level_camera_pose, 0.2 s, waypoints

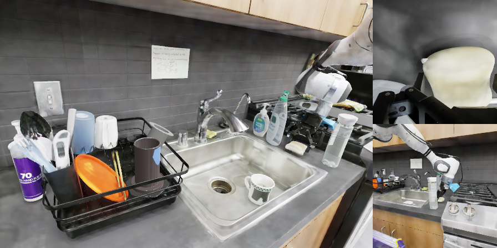R 528 395 803, -33 93 -19, 49 -1 -87, 89. Camera 408, 3 37 93, 100 -8 0
R632599451467593481549499413089

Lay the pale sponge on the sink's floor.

R632598450467593482549500413089
